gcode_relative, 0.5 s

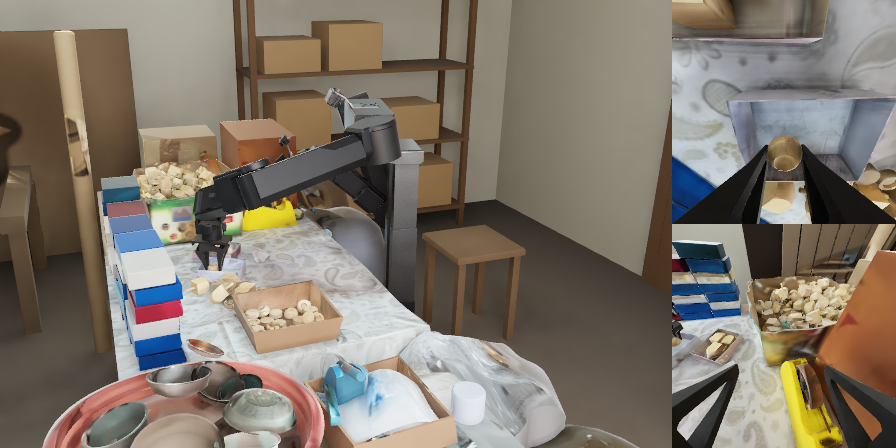R 400 -215 196, 93 0 -37, 1 -100 3, 99. L 569 159 33, 1 0 -100, -97 22 -1, 35. Base. Camera 386 1969 816, -9 -94 -34, -100 9 0

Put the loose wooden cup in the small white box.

T2 G91 G1 X0.3 Y-0.2 Z-9.1 A0.0 B0.2 C0.0 S48.1
